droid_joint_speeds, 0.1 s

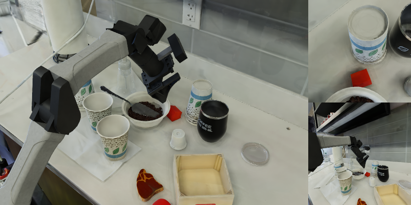R joints 11 135 143 -65 17 36, 537 75 113, 55 -20 -81, -48 -87 -11, 62. Camera 41 -487 696, 50 59 -64, 77 -64 0

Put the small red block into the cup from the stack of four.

[-0.10, 0.19, 0.10, 0.22, -0.11, -0.10, 0.17]
